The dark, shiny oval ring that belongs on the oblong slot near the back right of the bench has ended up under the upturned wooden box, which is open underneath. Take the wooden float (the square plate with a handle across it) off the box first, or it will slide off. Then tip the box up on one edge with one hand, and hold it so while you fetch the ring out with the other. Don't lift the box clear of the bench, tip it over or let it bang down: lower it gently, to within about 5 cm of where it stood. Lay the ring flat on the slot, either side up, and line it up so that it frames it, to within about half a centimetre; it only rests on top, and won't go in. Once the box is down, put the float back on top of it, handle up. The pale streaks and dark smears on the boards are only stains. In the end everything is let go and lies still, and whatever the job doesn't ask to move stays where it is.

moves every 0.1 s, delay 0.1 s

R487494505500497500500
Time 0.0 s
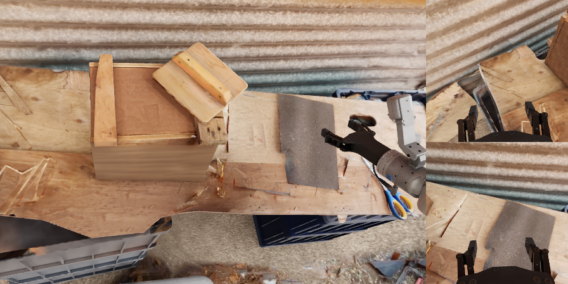C561 R622667347470560574592498538073e676651231 L429666324518558580597503476073e439664205

R474487509501493501500
R470482512502492501500e513462521
R482489508501495500500e512464512
R486491507501496498500
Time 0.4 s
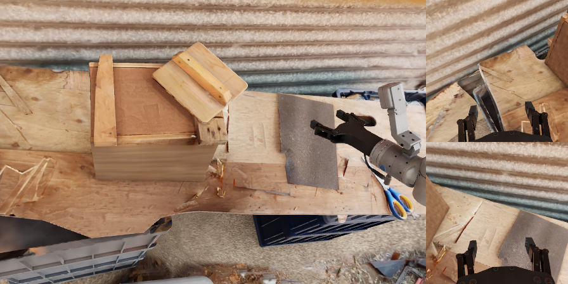C561 R612662350463558572589500546073e678644237 L429666324518558580597503476073e439664205

R475487509501493501500
R470481512502492501500e496496527
R482487509502496501500e497496517
R480486508502495501500
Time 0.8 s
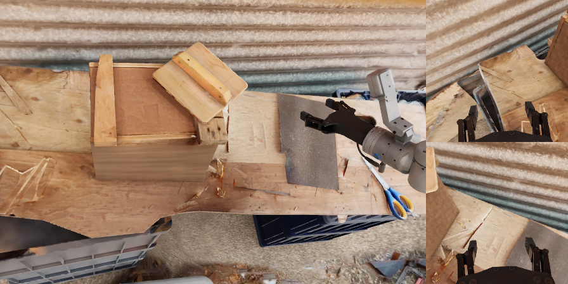C561 R603658353457558569585500553073e678639245 L429666324518558580597503476073e439664205

R474486510501493501500
R467481512502492502500
R480486508502495501500e495496518
R479488506501495501500e496492516
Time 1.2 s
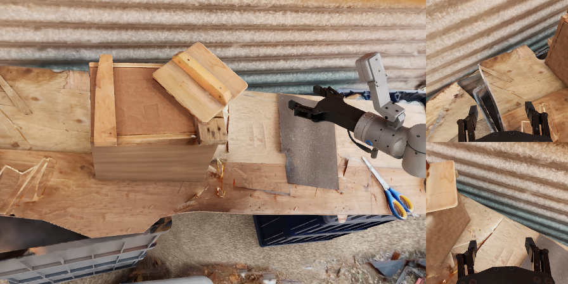C561 R593653356450556566579500561073e673644254 L429666324518558580597503476073e439664205

R475488508501493500500
R466485509502491502500
R479490506501495502500
R478492504501495501500e494492515
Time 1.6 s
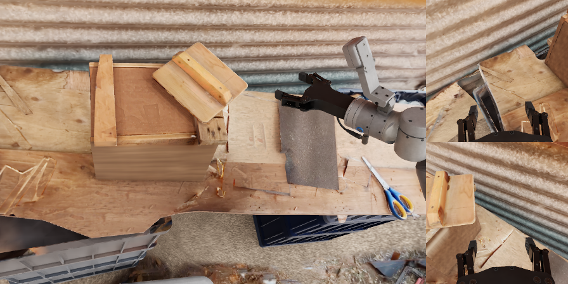C561 R582649359443554562573500568073e669643262 L429666324518558580597503476073e439664205

R471491505501493501500e491490519
R465489506501492501500
R479493504501495501500
R477495502
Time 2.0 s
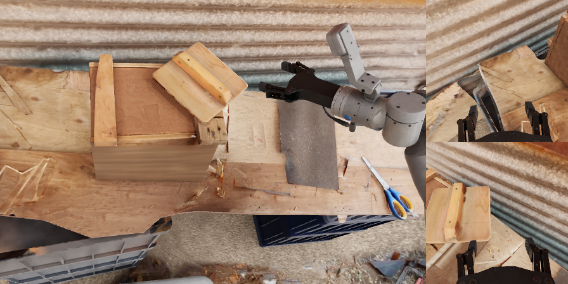C561 R571646360437553557567500574073e665641270 L429666324518558580597503476073e439664205

R470495503e485496519
R461494500e482494522
R479495502
R477497500
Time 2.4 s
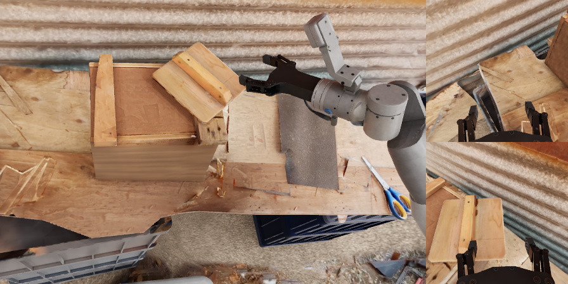C561 R560644360436552556566500575073e659640276 L429666324518558580597503476073e439664205

R470499500
R463499497e483493518
R476499498e493487511
R484499500
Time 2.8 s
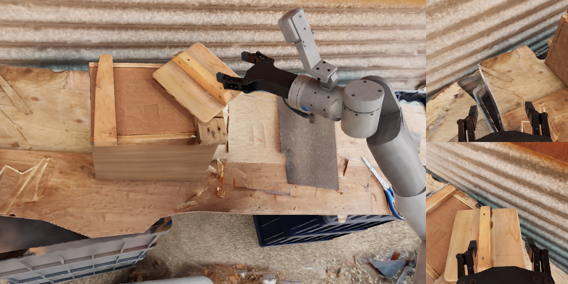C561 R549643360436553556566501575073e652640282 L429666324518558580597503476073e439664205

R483500499
R481501497
R485500498e496489506
R488500499e499486505
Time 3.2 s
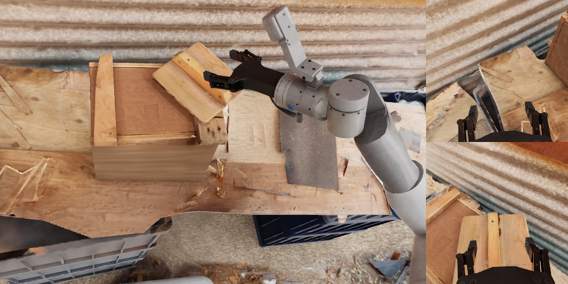C561 R542644359436552556566501575073e649639285 L429666324518558580597503476073e439664205

R494500501
R494500500
R492500499
R492500500e498491504
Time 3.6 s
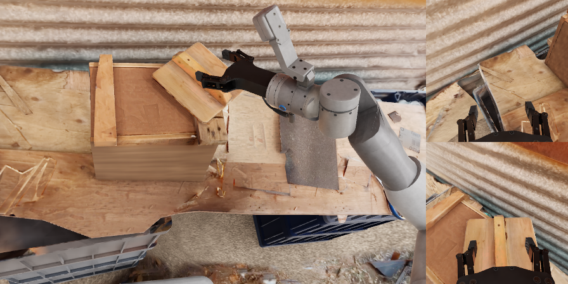C561 R539644359436553556566500575073e648636286 L429666324518558580597503476073e439664205

R492500500e499489503
R497499501
hold
hold
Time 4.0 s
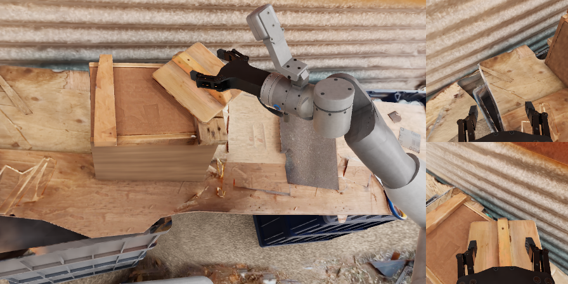C561 R537644359436553556566500575073e648634287 L429666324518558580597503476073e439664205

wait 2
R501515503
R502530505
R504528503
R503520501
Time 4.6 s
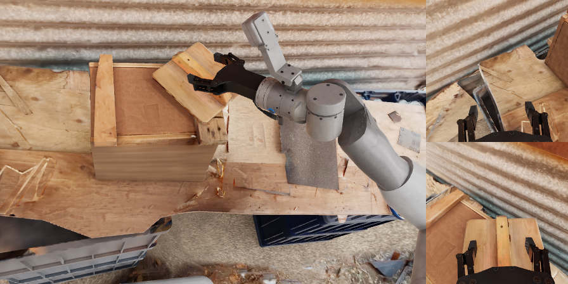C561 R537650360436552556566500575073e648636286 L429666324518558580597503476073e439664205

R501516501
R501513499499500499460
R501506499499500499460 Le498496497
R501501500500500500460 Le498496497
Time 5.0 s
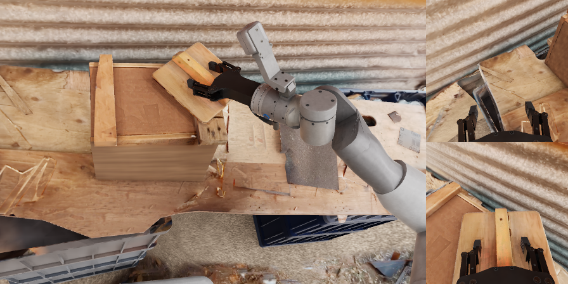C561 R537655360436553556566500575050e649637285 L429666324518557580597503476073e439664205

R501501500500500500460
R501501500500500500471
R501501500500500500482
R501501500500500500482
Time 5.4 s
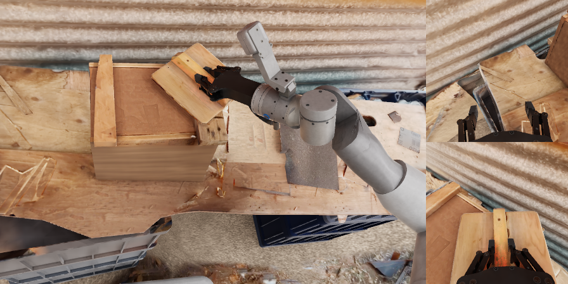C561 R537655360436553556566500575019e649637285 L429667324518558580597503476073e439663205

R501501500500500500482
R509489503500502499490
R518477506500504499490
R513477505501503501490
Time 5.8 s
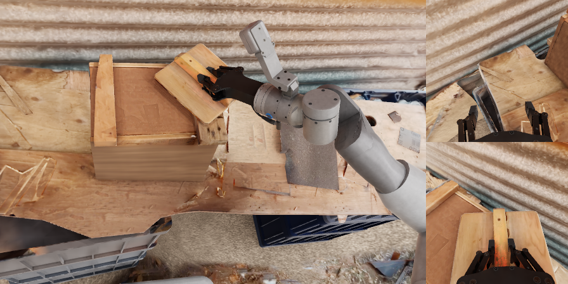C561 R540653361438554557567500574019e649637285 L429666324518558580597503476073e439663205

R518486504502508501490
R529495503501514500490
R522496502500511501490
R518497501500508501490 L512493505e498497502
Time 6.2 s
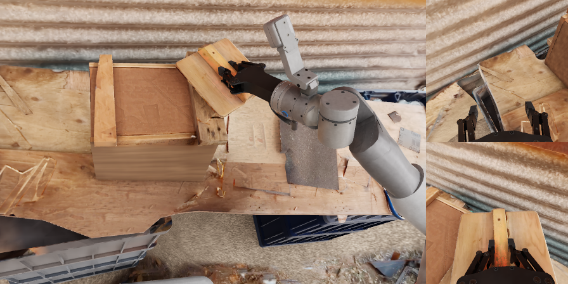C561 R549649363446554565577500564019e653636283 L429666324518558580597503476073e439663205

R521497502501510501490 L525486510501500499500e498499508
R525497503501512501490 L532483511502500499500
R515498501500507501490 L523488508
R515498501500507500490 L524487508
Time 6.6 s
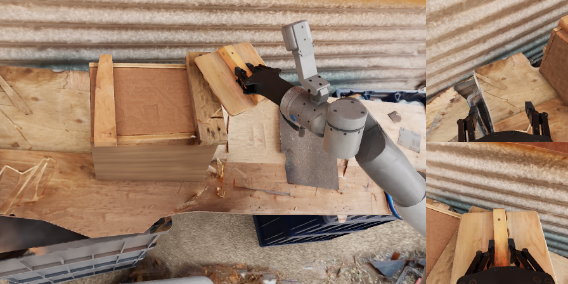C561 R558650364456553572585500552019e656637280 L437662327518557581597502477073e438663208

R520499502501510500490 L528485510501500499500e498496512
R523499502501511501490 L534482512e490484506
R515500501500507501490 L521489507501500501500
R512501501501507500490 L521492506501500501500
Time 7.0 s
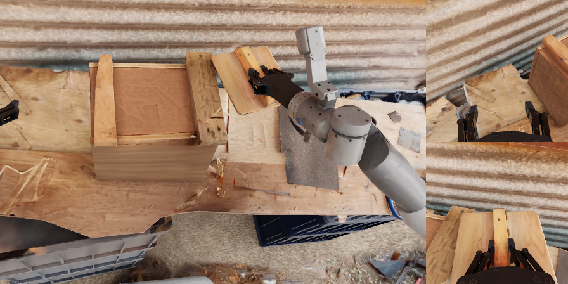C561 R566650365466553578592500540019e658637278 L448656332519555582597501477073e437661212

R515504501501510500490 L530491508
R516507501500511501490 L534488508501500500500
R509505500500507501490 L523491505
R508513500500503500490 L525493504501500500500
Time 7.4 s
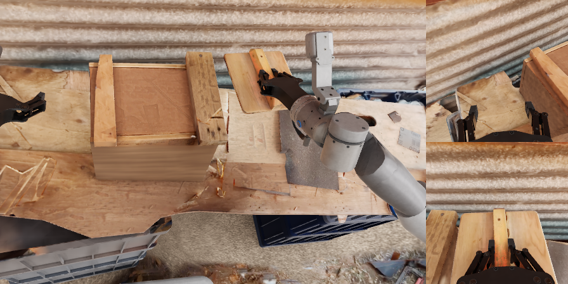C561 R573652366477553582596500527019e658639277 L458653335518554582598500479073e435657216

R510521500500502500490 L531494505501498500500e500497516
R515527500499503500490 L538493506501497501500e503500523
R509518500 L526494504
R504522500 L528495503501499500500
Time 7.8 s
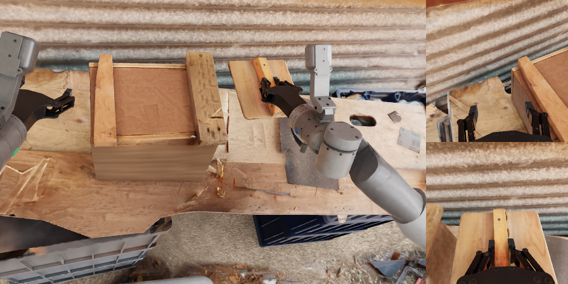C561 R578660366481553583597500523019e660641275 L469651337515553583599500483073e435657222

R501529501 L532497503500497500500e500491519
R502537499 L541497503500498500500e498485522
R501525499 L525497502
R501525499 L528498501501499501500
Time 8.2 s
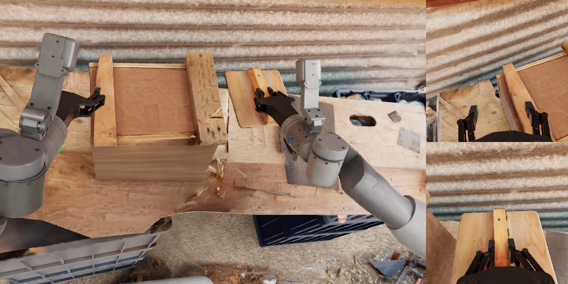C561 R578671366481553583597500523019e661644272 L481650339511554584599499488073e436655230

R500529501 L533499502501496500500e505492525
R500537499 L542500501500497500500e508490530
R499524499 L527499500
R498524499 L530498500500500500500
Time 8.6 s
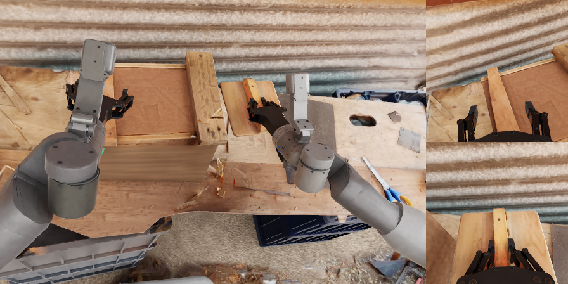C561 R579683366481553583597499523019e661647270 L493651340506554584600500494073e438652240

R498528501 L533499501500497500500e509486529
R499537499 L541500501500497500500e500454531
R499525500e495513496 L525499501
R499525500e495514496 L522497502501498503500
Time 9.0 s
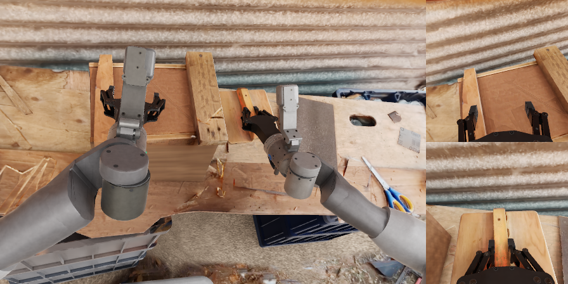C561 R579694366481553583597499523019e660651269 L506651340503554584600498498073e441643250

R498529501 L531499502501496501500
R499535499 L535497503502497503500
R499524499 L523497502501498503500
R499509500 L523497502501498502500
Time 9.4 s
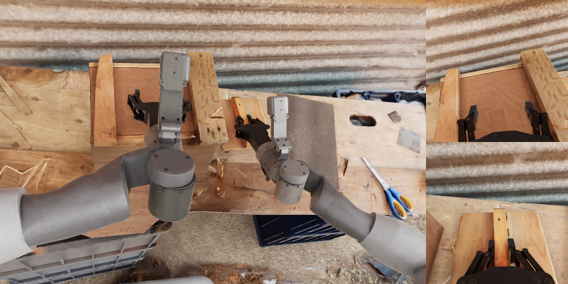C561 R579706366481553583597499523019e658655268 L518652341498555584600499503073e445621260

L531498503501497501500
R498498501 L534498503501497502500
R498498501 L523497502501498502500e532464512
R498498501 L519497502501498502500
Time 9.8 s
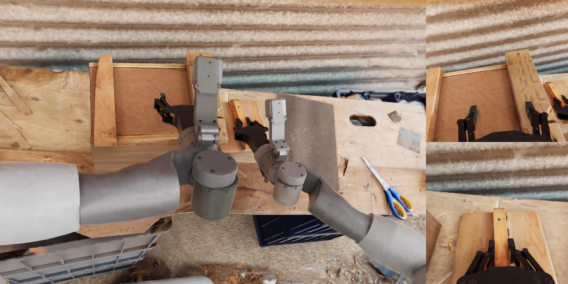C561 R579708366481553582597499523019e658656268 L529652342494555583600499508073e457605268

L519498502
L518498502501499501500
L514499502
L511499501501499501500
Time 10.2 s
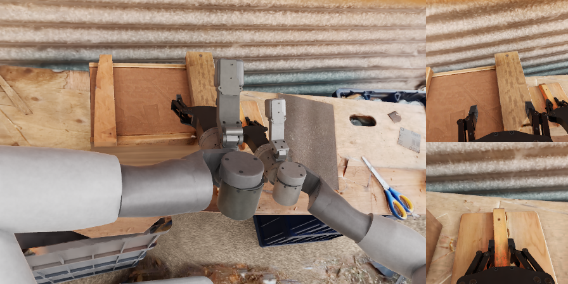C561 R578707366481553582597500523019e658656268 L536652342491555583599500511073e466597272

L509499500e515489502
L507499501501499501500
L507499501
L507500501500499500500
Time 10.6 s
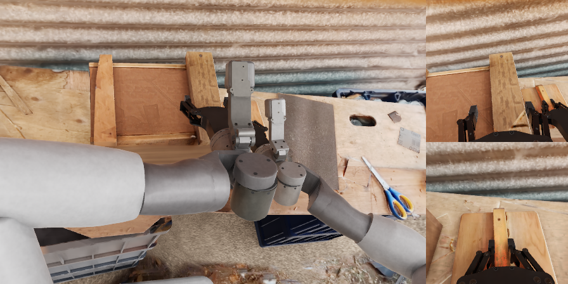C561 R578707366481553583597500523019e658656268 L540652343490554583599500512073e472594273

L506499501
L506499501
L503499500
hold
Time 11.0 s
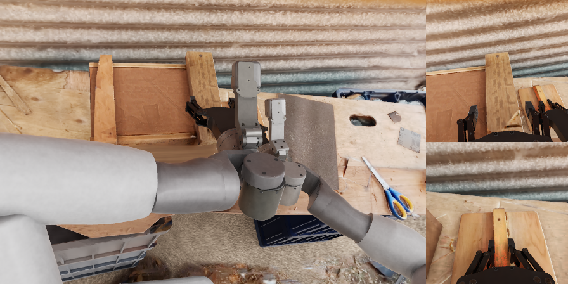C561 R578707366481553583597500523019e658656268 L542652343489554583599499513073e475593274

hold
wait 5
R501506500 L500510507
R501512500 L500519514500499500500
R500516498 L499523513
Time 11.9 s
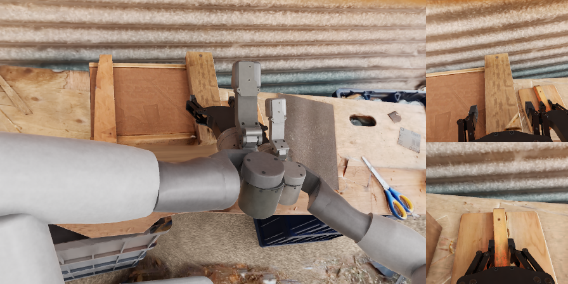C561 R579708367481552583597500523019e657656268 L542654345489554584599500513073e475594274

R499514497 L500521510
R500508498 L500516506
R500505498 L500513502
R500503499500500500530 L501508501500500500460
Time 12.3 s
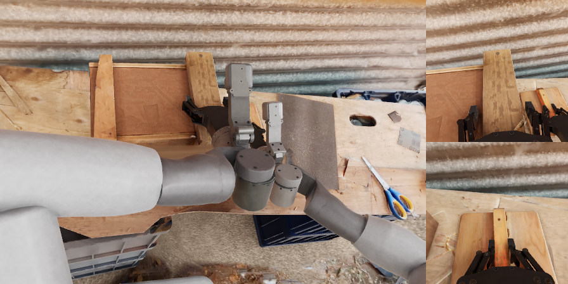C561 R579711367481552583597500523019e657658268 L542661348488554583599500514073e477597276

R500503498500500500530 L501504501500500500460
R500503498499500500524 L500501501500500500460
R500503498499500500506 L500501500500500500460
R500502498 L500501501500500500460
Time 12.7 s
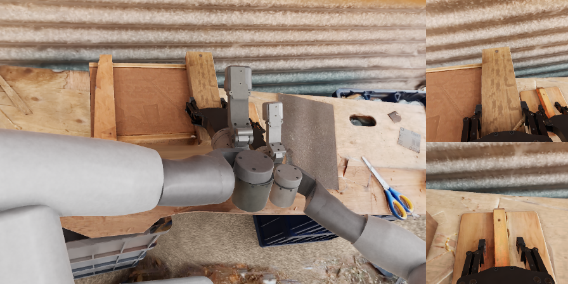C561 R579712367481552583597500523047e657658268 L542662348488554583599500514057e478598277

R500502499 L500501501500500500460
hold
R500488498
R500475497
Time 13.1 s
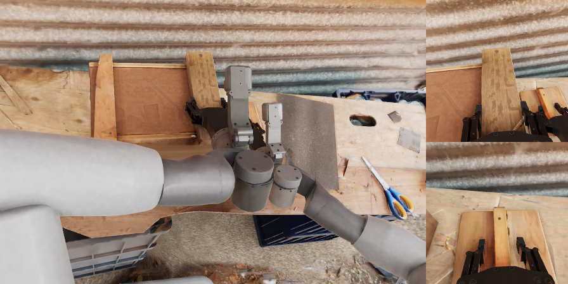C561 R578712366481553583597500523047e657658268 L542662348488554583599500514057e477598277

R496471495 L497497499500500497490
R492476492500499500500 L494493499500500495490
R487487487499497500493 L487486499501500491490
R486492487499497500493 L483481499502499487490e462508487
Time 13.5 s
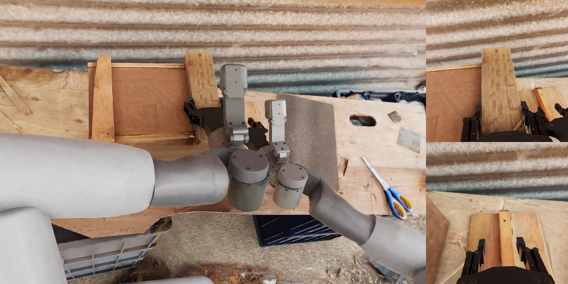C561 R576703363480554582597500524046e658656268 L541661348491554583599495514057e473599275

R485498486499497500490 L476477499502499486490e455511482
R484500486499497500493 L474477497502500487490
R489501490 L482484497501500491490
R490501490499498500494 L480485497501500491490
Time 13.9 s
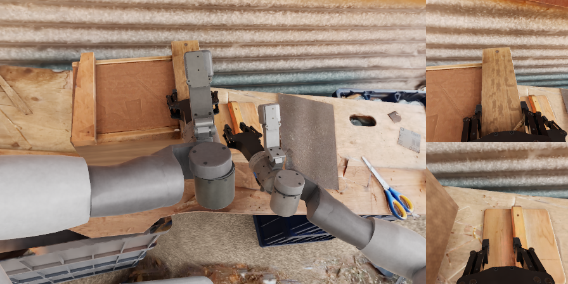C561 R571702357477555581596500527036e658656268 L532653347500553585596478514056e457602267

R489502489498497499495 L474482496501500488490e461519473
R488502489498497499500e496508498 L474482497502500488490e464522473
R488501490499498500494e496508497 L474484497502500489490
R488501488499498501494 L471484497502500488490
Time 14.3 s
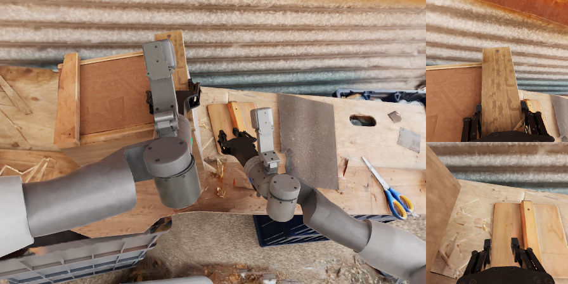C561 R567703353475557579595499531030e657658268 L522647345508551586592464513056e444608256

R489501489 L473486498502500489490e473522467
R494501494 L472488497502500489490e476525466
R497500498 L469488496502500488490
L470489497502499489490
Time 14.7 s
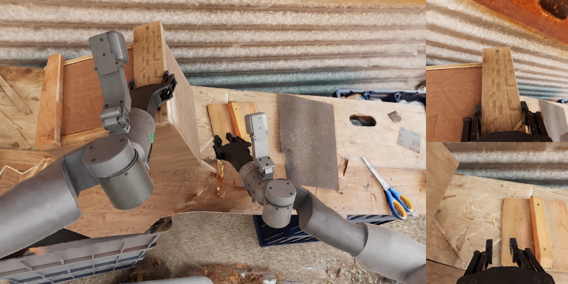C561 R564703350473557578595500532026e656659268 L510643344516547587585449512056e434616242

L476492498501499491490
L480493498501500493490e491513476
L483494498501500494490e493513480
L486495499501499494490
